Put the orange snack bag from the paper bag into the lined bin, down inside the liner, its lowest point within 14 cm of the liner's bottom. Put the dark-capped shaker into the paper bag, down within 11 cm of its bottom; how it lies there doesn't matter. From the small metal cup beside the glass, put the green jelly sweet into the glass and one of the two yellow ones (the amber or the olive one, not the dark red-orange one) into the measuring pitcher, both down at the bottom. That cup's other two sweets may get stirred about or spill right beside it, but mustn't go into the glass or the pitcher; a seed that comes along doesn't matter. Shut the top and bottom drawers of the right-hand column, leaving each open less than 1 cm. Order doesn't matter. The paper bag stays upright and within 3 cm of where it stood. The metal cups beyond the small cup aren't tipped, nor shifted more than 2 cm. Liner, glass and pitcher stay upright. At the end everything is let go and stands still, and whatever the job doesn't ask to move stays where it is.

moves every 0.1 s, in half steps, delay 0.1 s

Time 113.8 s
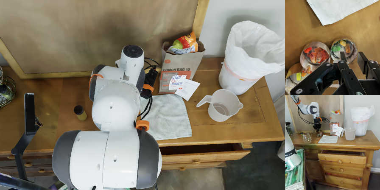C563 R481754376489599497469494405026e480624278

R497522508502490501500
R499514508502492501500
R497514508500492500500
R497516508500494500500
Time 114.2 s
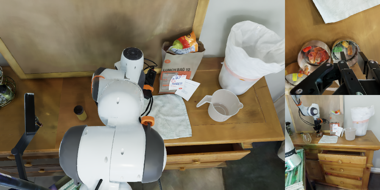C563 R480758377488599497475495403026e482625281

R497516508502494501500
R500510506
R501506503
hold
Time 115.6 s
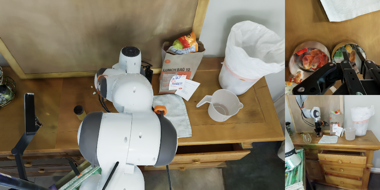C563 R479766378490599488486487402018e489629290

R499510502
R498514499
R500512500
R499504502
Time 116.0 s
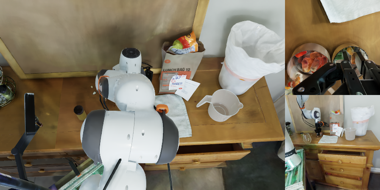C563 R479768378490599488486486402018e490630291

hold
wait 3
R503504499
R504508499
R503510499
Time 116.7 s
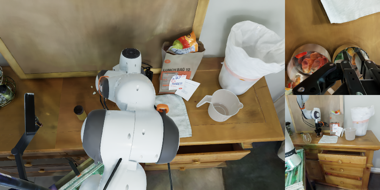C563 R480769378490599488486487402018e491630292

R500510500
R500506500
R500502500
R500502500500500500482
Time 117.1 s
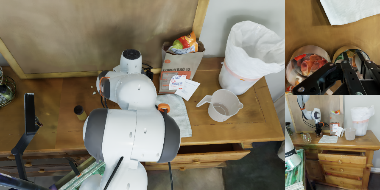C563 R480770378490599488486487402018e491631292

R500502500500500500482
R498502499500500500484
R498502499500500500491
R498502499500500500492
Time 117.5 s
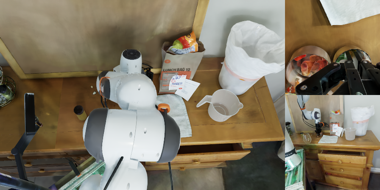C563 R480770378490599488486487402008e491631292

R500500500500500500492
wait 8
R497492501
R495484502
R494458504
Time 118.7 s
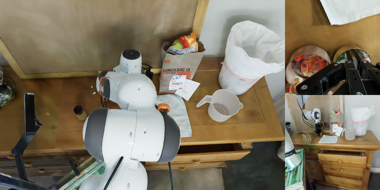C563 R480770378490599488486487402007e491630292

R495438507
R507410498500510500493
R515396488500522500493
R522396474500530500493
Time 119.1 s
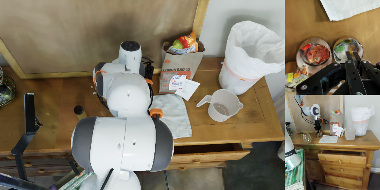C563 R481756379490599489480487403007e485627285

R518406466500536500493
R521416465502538501493
R523414465502536501493
R521412465502536501493
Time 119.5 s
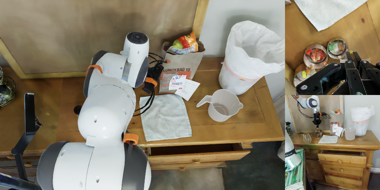C563 R486736373488599493455488412007e472622269

R521412465500536500493
R509450480500520500493
R500486494
R494510504
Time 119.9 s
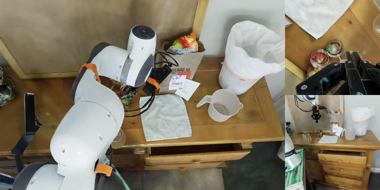C563 R489722367488599495438489422007e463621259

hold
R498496499
R498496499
hold
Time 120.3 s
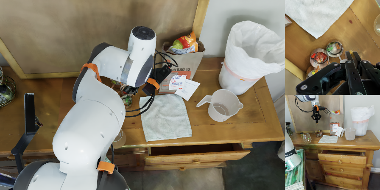C563 R489723367488599495438489422007e464621260

hold
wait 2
R506500502500504500493e501500503
R523500508501512498493e507500509
R545500516501522498493e518498517
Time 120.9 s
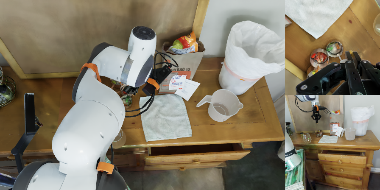C563 R490722368487599496436489424007e464621260

R568502524501532498493e531498528
R592504528499542497493e543500536
R608504529499550496493e548500538
R622506525499556496493e555502536
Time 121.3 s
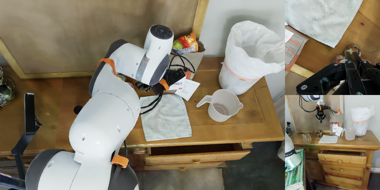C563 R506723372488599500418490444007e470621265

R635508519502562494493e560506534
R646512512501566496493e568508530
R651512504501566496493e571510527
R656514495501566496493e572514523
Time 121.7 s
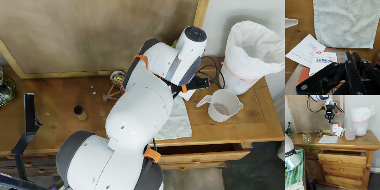C563 R535724374492599506401492489007e482622271

R656516484503566497493e569516513
R648518475503564497493e569518507
R640518468503560497493e568518500
R623518468503554497493e562518498
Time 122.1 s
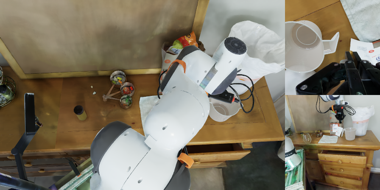C563 R567728369497599511408493538007e497626274

R605516466503546499493e550518496
R588512467503538499493e542516494
R564510475503528499493e531512496
R536508489501516498493e518508498
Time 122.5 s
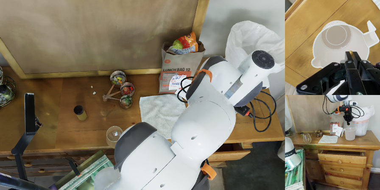C563 R588731362502599514425492565007e506629273

R511504499e508504501
hold
hold
hold
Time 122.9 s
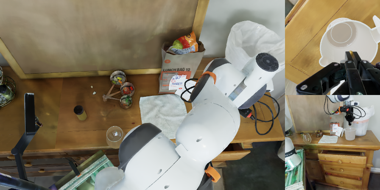C563 R591731361503599514428492569007e508629272

hold
hold
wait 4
R499528502
R501556504
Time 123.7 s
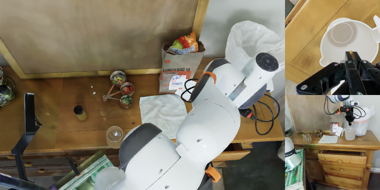C563 R591732361503599513428493569007e509630273

R501574509499500497493
R503570510497500497493
R500534506
R502532505496500499493
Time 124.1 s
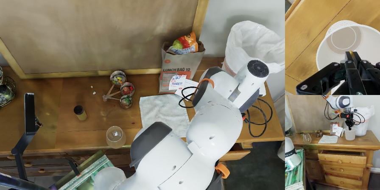C563 R591745363503599512428494569007e515633275

R505532504494500498493
R502544507
R504524506
R504514499499500497493
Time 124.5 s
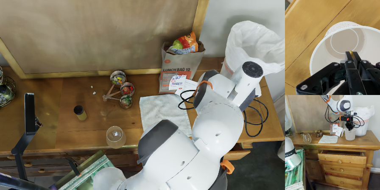C563 R591752364504599509427496569007e518636277

R501516503
R499524504497500497493
R503520503
R504514501
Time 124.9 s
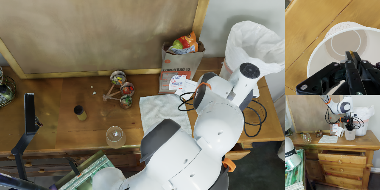C563 R591756364505600508427498569007e520638278

R504512501498500499493
R504514501
R501514504
R500508500
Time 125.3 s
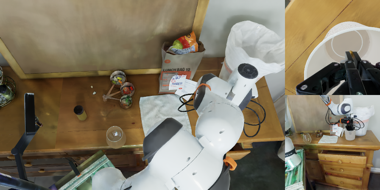C563 R592759365505600507427499569007e521639279

R503502499
R503500499498500499514
R500500500498500499510
R500500500500500500510
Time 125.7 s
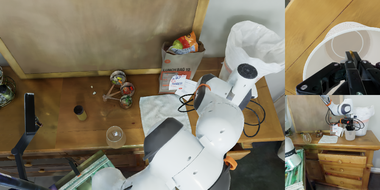C563 R592759365505600506427499569011e522639279

hold
hold
hold
hold
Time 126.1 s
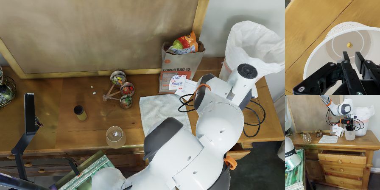C563 R592759365505600506427499569016e521639279

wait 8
R500456494
R500412487
R494384481501502498500
R489392483504504499500
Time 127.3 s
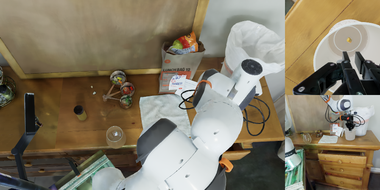C563 R592747363506600507428500569016e516635277

R482410485516508495536
R476410483526512492536
R466414482529512489533
R462416487529512489524
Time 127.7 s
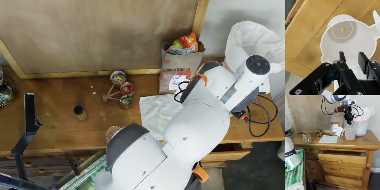C563 R589726360512597520433494574032e499626271

R469418487531514490516
R469420485530514491506
R480456491516506495500
R492490499
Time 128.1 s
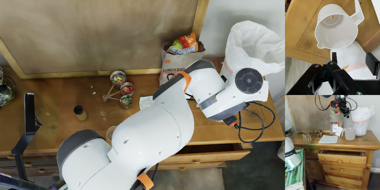C563 R583709357522590538439483577052e477621267

R502512505
R506504502
hold
hold
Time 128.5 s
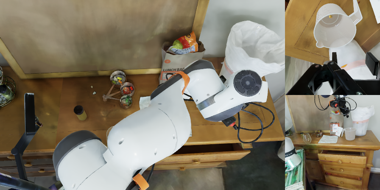C563 R583709358522590539439482577052e475621267

hold
hold
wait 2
R485486518505502498500e485500501
R445450561515508493500e447502501
